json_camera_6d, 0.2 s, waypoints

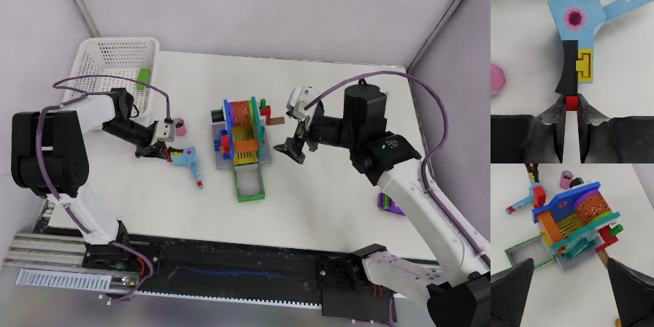R 89 -78 692, -83 -22 52, 37 -91 19, 85. L -239 -28 898, 68 36 64, -5 89 -45, 10. Camera 829, 1 -46 -89
{"right": {"position": [0.089, -0.078, 0.692], "rotation": [-0.430, -0.349, -0.833, 0.365, -0.911, 0.193], "gripper": 0.085}, "left": {"position": [-0.239, -0.028, 0.898], "rotation": [0.731, -0.271, -0.626, -0.055, 0.892, -0.450], "gripper": 0.010}}

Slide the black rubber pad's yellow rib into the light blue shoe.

{"right": {"position": [0.089, -0.078, 0.692], "rotation": [-0.430, -0.351, -0.832, 0.367, -0.910, 0.194], "gripper": 0.085}, "left": {"position": [-0.239, -0.028, 0.899], "rotation": [0.731, -0.271, -0.626, -0.055, 0.892, -0.450], "gripper": 0.046}}
